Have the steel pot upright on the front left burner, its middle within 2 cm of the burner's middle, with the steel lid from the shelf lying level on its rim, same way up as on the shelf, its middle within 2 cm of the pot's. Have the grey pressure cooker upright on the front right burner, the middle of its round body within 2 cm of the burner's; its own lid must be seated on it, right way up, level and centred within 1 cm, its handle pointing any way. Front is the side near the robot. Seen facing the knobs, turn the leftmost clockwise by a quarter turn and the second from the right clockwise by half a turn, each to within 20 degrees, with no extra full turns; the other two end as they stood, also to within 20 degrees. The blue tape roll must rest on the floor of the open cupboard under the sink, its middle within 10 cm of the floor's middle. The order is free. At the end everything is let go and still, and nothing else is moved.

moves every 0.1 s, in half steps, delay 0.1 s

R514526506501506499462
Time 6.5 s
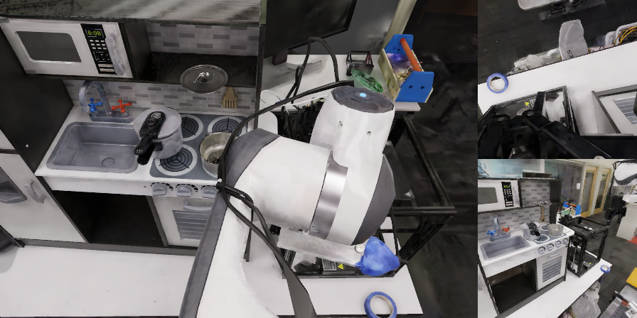C550 R532649316497600492404500528088e487580210

R526552511504514496462
R540576515506520495464
R536570510504518496479
R539572508505520493494
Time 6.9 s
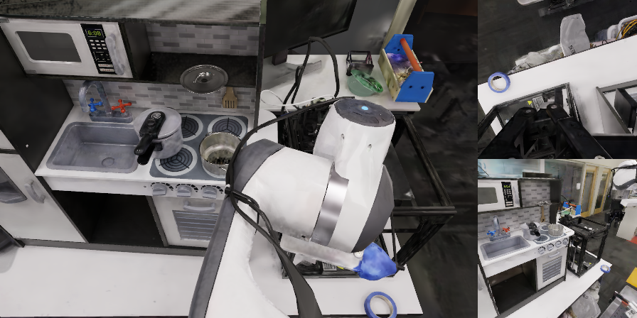C550 R535657318498600495406499534051e488579212

R542572511506520492500
R546578512508522490500
R539562508505518493500
R542566508505518493500
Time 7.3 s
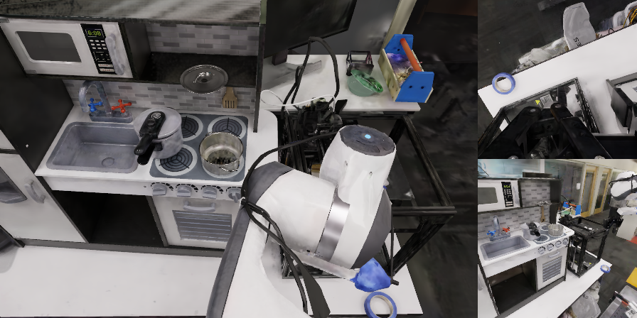C550 R540667320499600498409500541050e488579214

R545568511505520490500
R550576514506522489500
R541564509505518490500
R542566508503518492500
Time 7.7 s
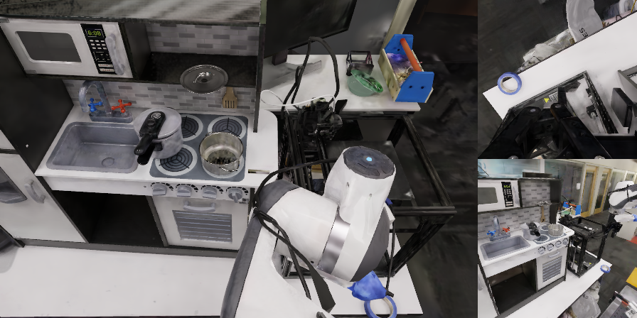C550 R546679322502600501413501550050e490579220

R546568509506518492500
R550576511508520490500
R542562508506516492500
R542566508503516492500
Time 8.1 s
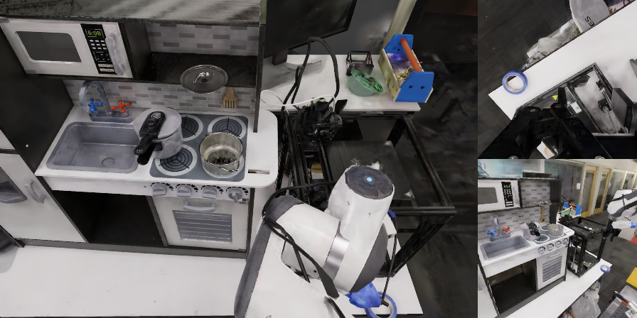C550 R551688324504600504417501556050e492578225

R545568511505516490500
R550576514506518492500
R542562508505514493500
R543566509505516493500
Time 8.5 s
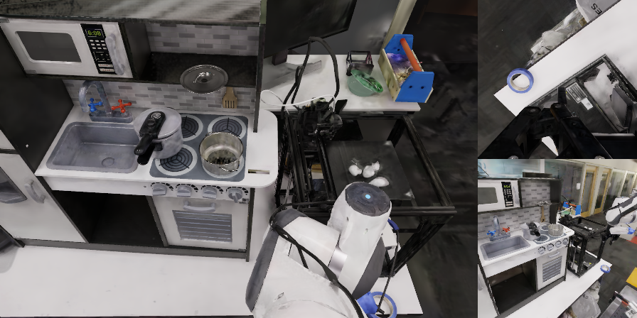C550 R558700326508600506422502562050e495579234

R543568512506516492500
R546576515509518492500
R538564512506514495500
R538566512507514496500
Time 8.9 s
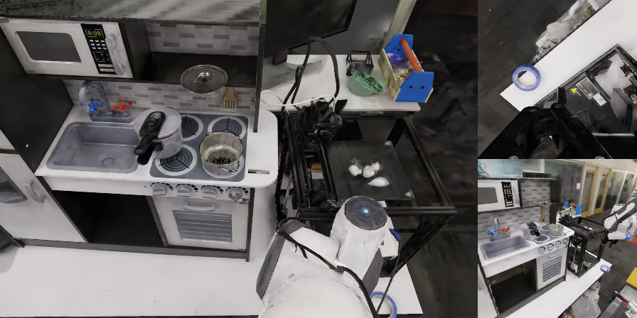C550 R564710327512599508426504567050e498581243

R540568515507514496500
R547574519510516496500
R540562518507514496500
R544566519507512496500
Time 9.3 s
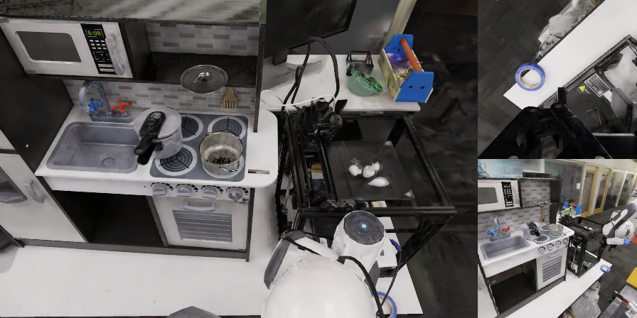C550 R569721328515598510430503571050e502584252

R548568524509512495500
R554574527510512493500
R546560524507508496500
R547566522507508496500
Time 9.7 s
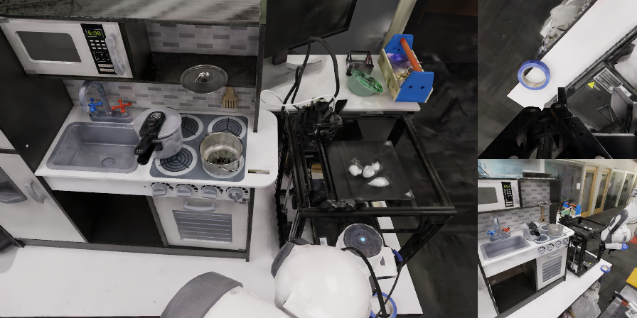C550 R574729330518598512434503575050e505588261

R550568525509508495500
R557574527510508493500
R547562522507506496500
R548566524506506495500
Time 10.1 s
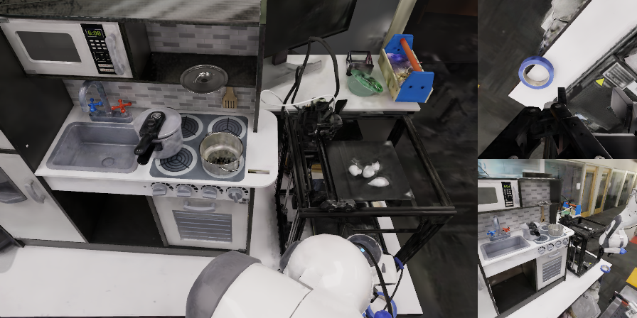C550 R581741332522597515437502578050e512596270

R551568527509504495500
R555574528510504493500
R546562524509504495500
R551566521507504493500
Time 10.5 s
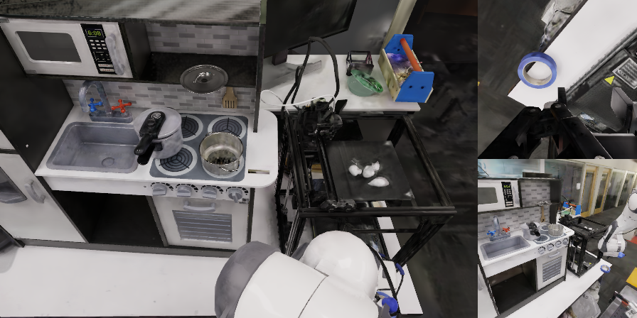C550 R587751334525595517438502579050e519604276

R554568524509504492500
R557574527509504492500
R547560522509502495500
R550564522509502495500
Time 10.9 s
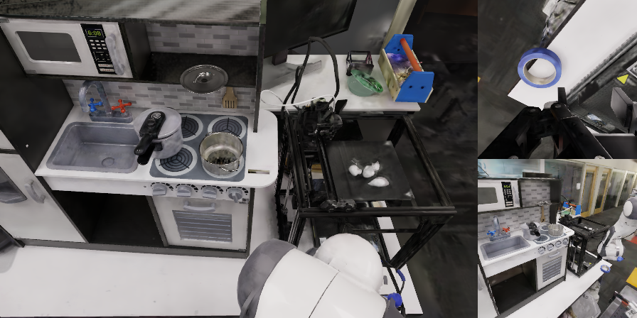C550 R593762336528594519440502580050e526614281

R554566524509500492500
R560572527510500491500
R550560522509500492500
R551566524509500492500
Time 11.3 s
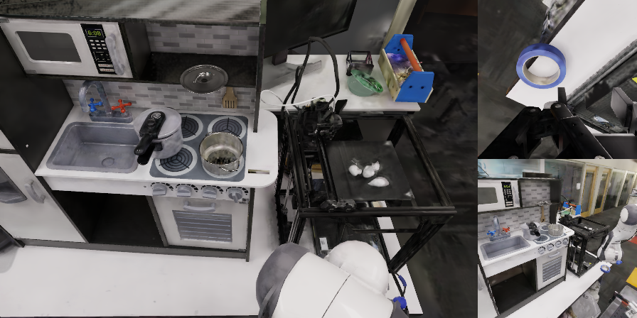C550 R599771337531593522440501580050e532624284

R554568524509498492500
R558572526509498492500
R551560524509498492500
R548556524509496492500
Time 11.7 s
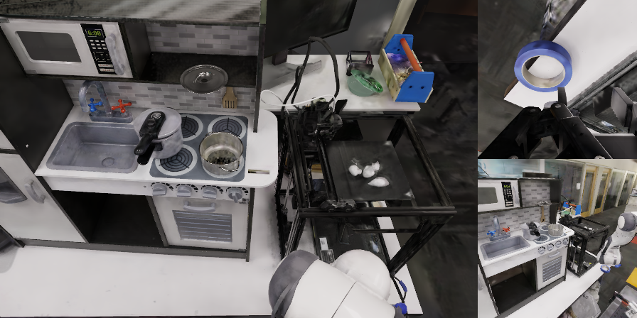C550 R606782339534591524440501580050e537635285

R543546523507496493500
R537540523507496493500
R534532520506496495500
R529526520506496495500
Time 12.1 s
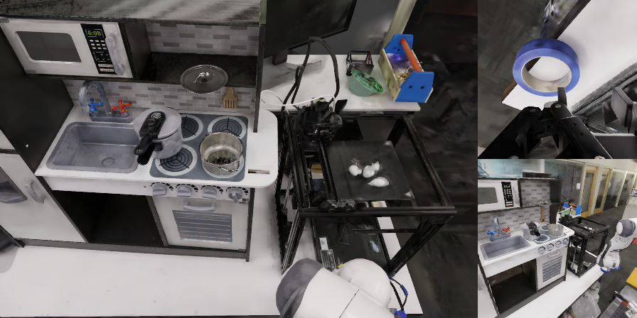C550 R610789340536590526440501580050e540644286

R525520518506496495500
R522516515504496496500
R521514514504496496500
R521512514504496496500
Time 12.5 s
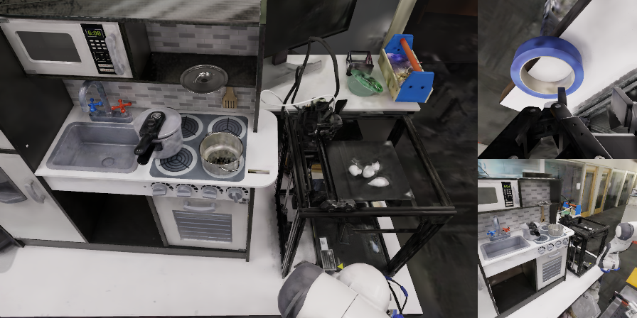C550 R613792341537589527440501580050e541649286

R519512512504496496500
R516510512504496496500
R512506511504496499500
R509500510
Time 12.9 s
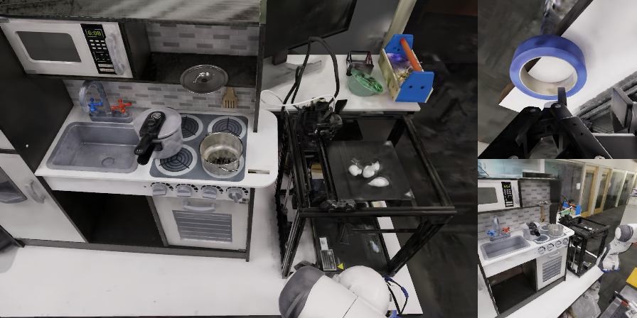C550 R614794342538588528440501580050e542652286

R508496509
R508496509
R507496507
R505496506
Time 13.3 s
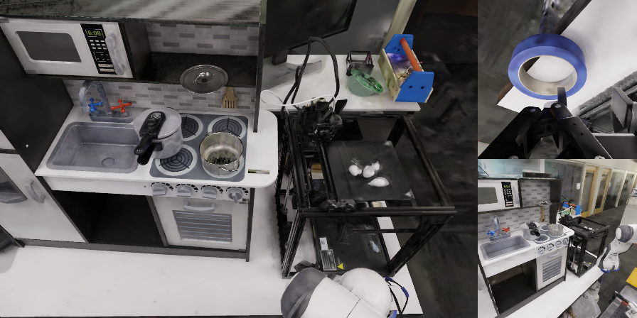C550 R615794342537588529439500579050e543652285

R503498503
hold
hold
hold
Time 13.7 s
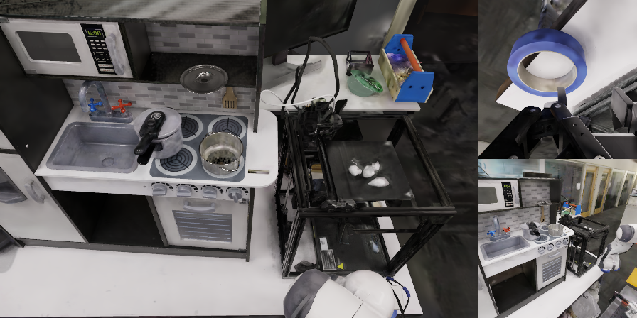C550 R615794343537588530438500579050e544653284

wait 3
R507526505
R512546508
R515562511
R515558508
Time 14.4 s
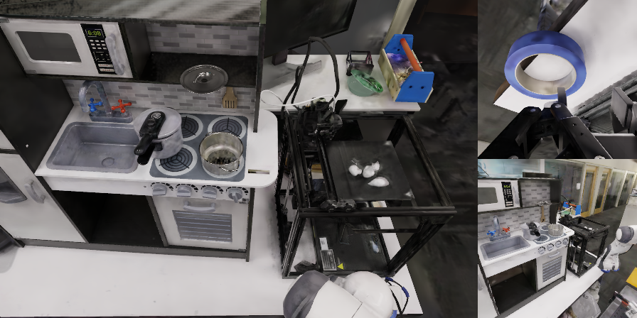C550 R615796343538588530438499579050e544655284

R518552511
R521542511
R521532511
R517522509
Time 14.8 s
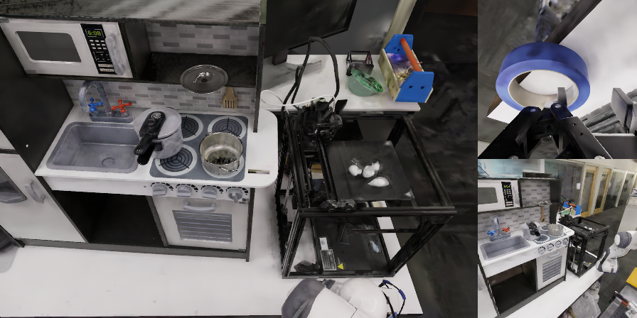C550 R617804345538587531438499579050e544664284

R514518506
R511518506
R510520505
R510522505
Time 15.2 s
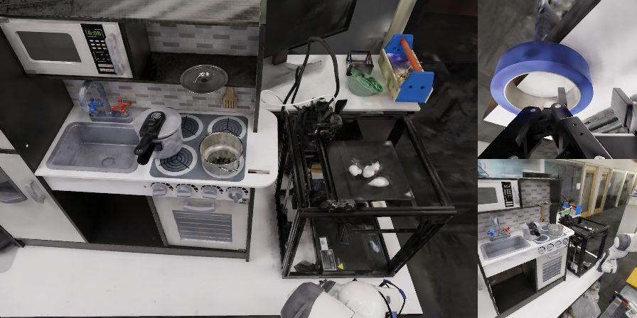C550 R619807346538587531438499579050e544668284

R510522505
R511518503
R510512502
R506508500
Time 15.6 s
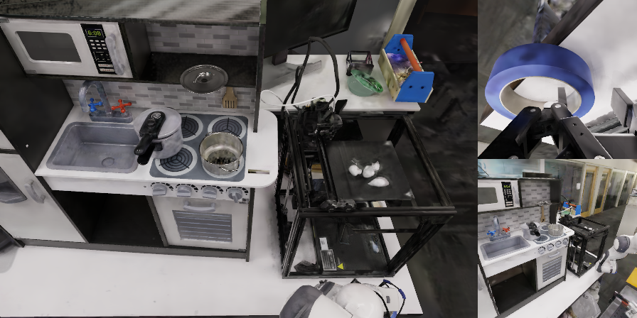C550 R620809347538587531438499579050e544671283

R504506499
R501504499
hold
hold
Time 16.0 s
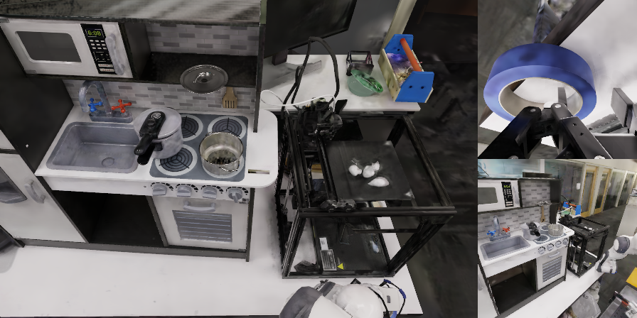C550 R620809347538588530438499579050e544672283

hold
hold
hold
hold
R499500501499500499460
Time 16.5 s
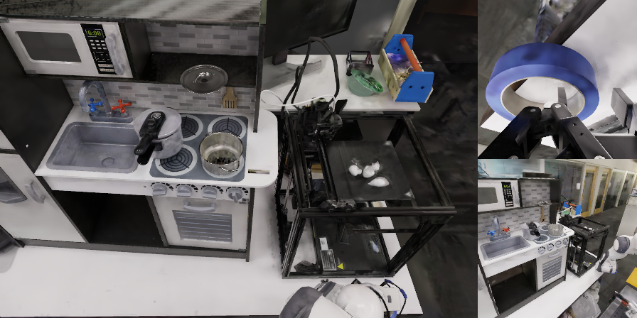C550 R621810347537588530438500579050e544672283

R499500501499500499460
R497500500500500500460
R497500500500502500468
R499500499500502500483
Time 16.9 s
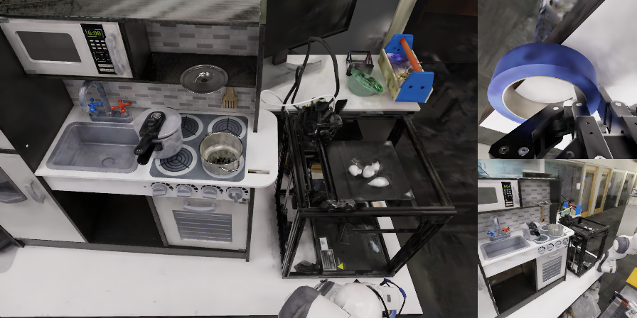C550 R620809347538588530438500578018e543672284

R499500499500502500483
R499500499500502500483
hold
hold
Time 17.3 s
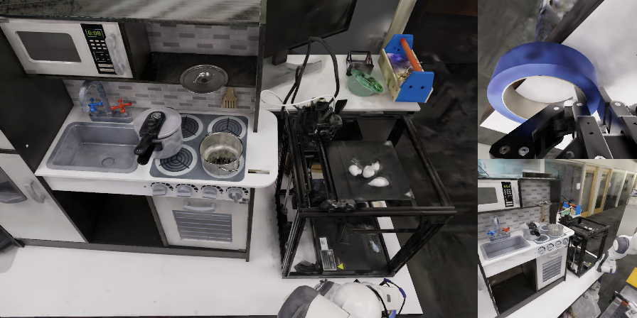C550 R620809347538588529438500579017e543671284

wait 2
R499466499
R499430499
R469426496497496503490
R438430491494490505490
R407444484491486508490
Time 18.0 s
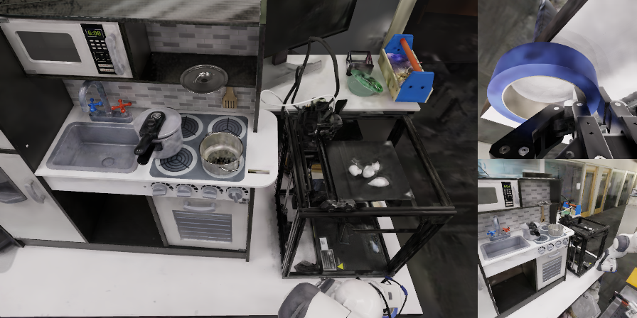C550 R620805348538588529438500579017e543668285

R413458484491486508490
R406462483490484507490
R403462485490482507490
R396460483488480508490
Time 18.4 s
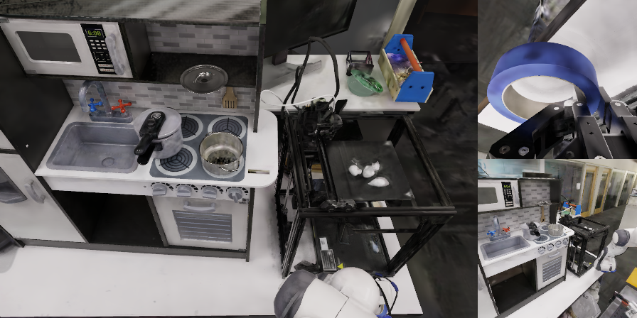C550 R607802347533591527434501576017e540658288

R414460486490482507490
R414458486490482507490
R410458484490480507490
R400458482488478508490
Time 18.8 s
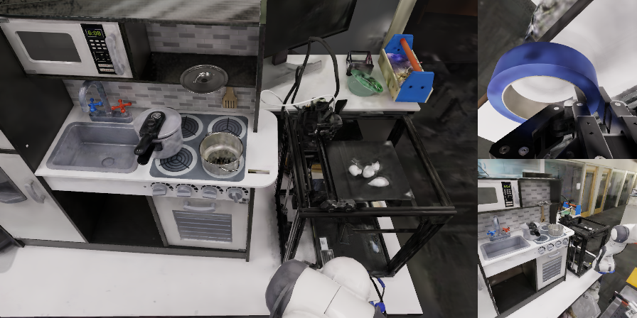C550 R595800346528593524430502571017e536651291

R416462484490480507490
R412460486491480508490
R407460487490478509490
R397460485488478511490
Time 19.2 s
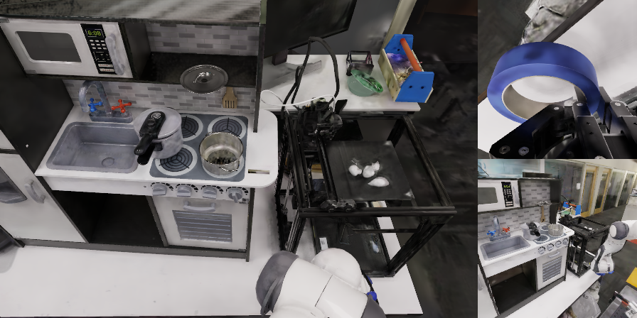C550 R583799345524595522425503567017e532645293

R413462487490480509490
R410460487488480508490
R404460487488478508490
R396460486488478508490
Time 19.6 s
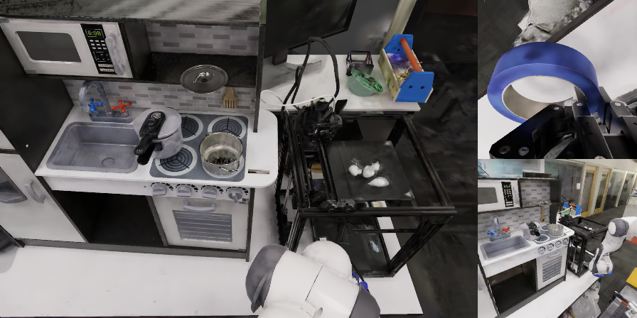C550 R571797344519596518421503561017e527640294

R414462486491480508490
R413460487491480508490
R410460487491480508490
R400460488490478509490
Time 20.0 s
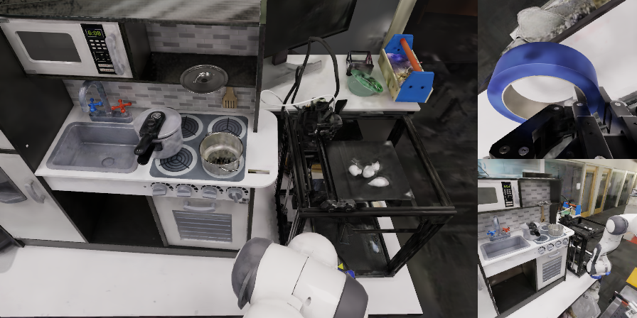C550 R559795343515598515417504556017e522636296

R416462490491480508490
R411460491493480507490
R408460491494480508490
R398460492494478508490
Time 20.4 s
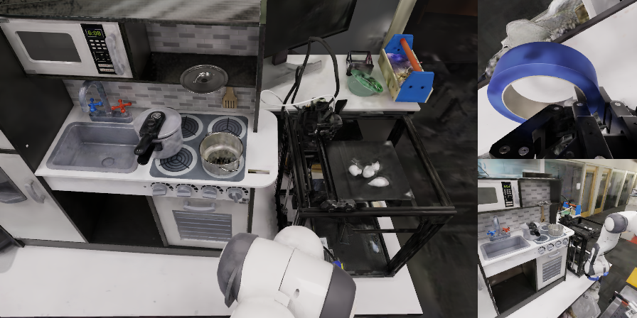C550 R547794343511599513413503550017e516632297

R414464491494482508490
R413462493493482507490
R410462493494482505490
R400462496495480507490
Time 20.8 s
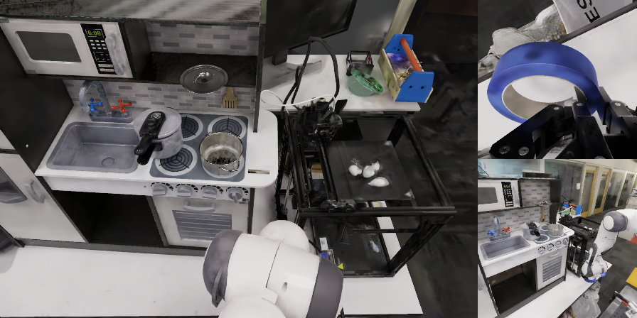C550 R535792343507599510410502544017e511629298

R414464494495484507490
R412464496495486507490
R410462495497486506490
R401462498497484506490
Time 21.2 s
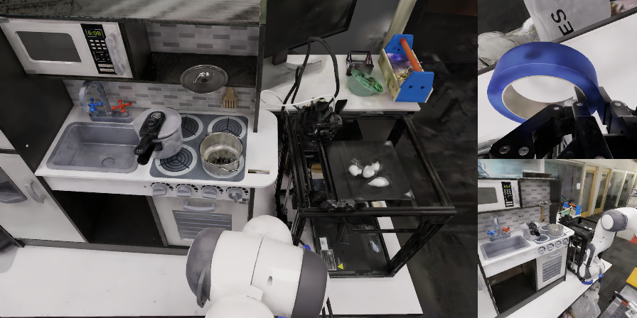C550 R523791343505600509407501537017e505627299

R415464496497486506490
R414464497497486506490
R411464497498486507490
R402464499498484507490
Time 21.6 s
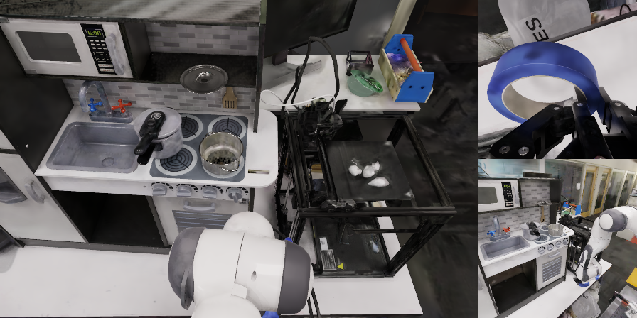C550 R510790344502600508405500531017e498625299

R419466497498488504490
R416464500498488504490
R412464501498486504490
R404464501500486506490
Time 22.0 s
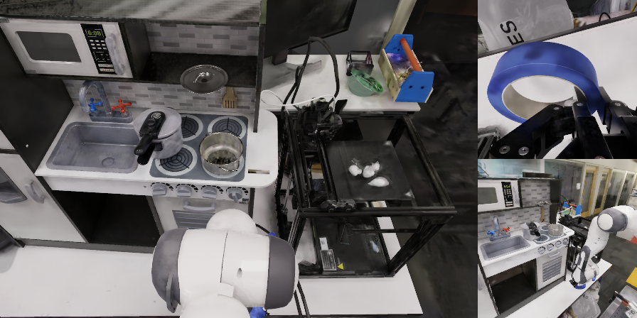C550 R500789345501600507403499526017e493624299

R419466500501488504490
R418466499501488504490
R415466501501488504490
R404466504501486504490
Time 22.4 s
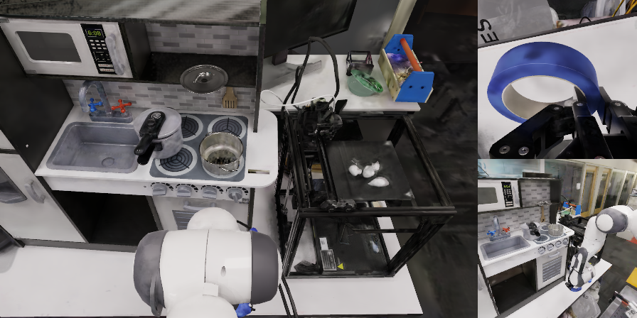C550 R486787346499600507402497519017e486623299

R419466503501490504490
R418468504503488503490
R415468507503488503490
R406468512503488503490
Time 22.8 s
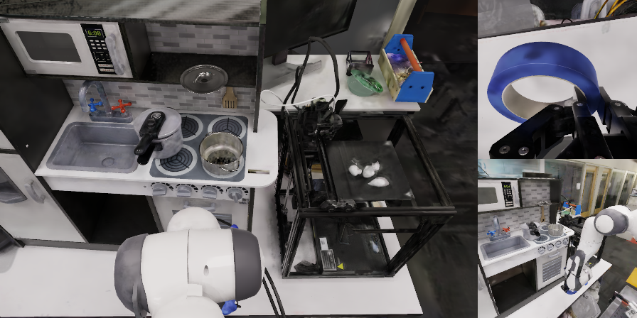C550 R475786347497600508401496514017e481622299

R422470512503490503490
R417472516503490503490
R413472517503488503490
R404472519503486503490
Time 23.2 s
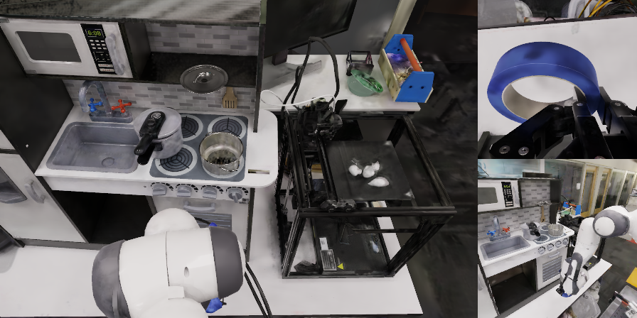C550 R464785348496599509400496508017e474621298

R421474517501490504490
R418474517501490504490
R416476517503488503490
R405476521503488503490
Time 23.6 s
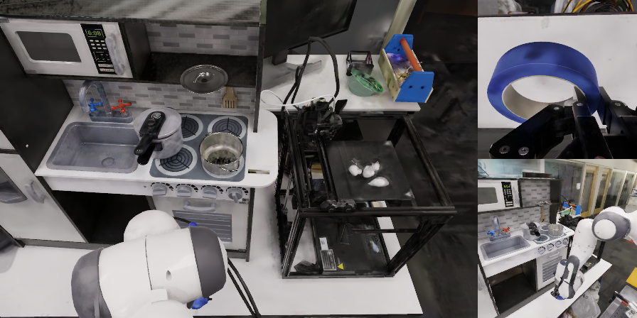C550 R450784350495599510400495501017e466622296

R418478517503490503490
R417480518503490503490
R417482524503488503490
R411484529506488503490
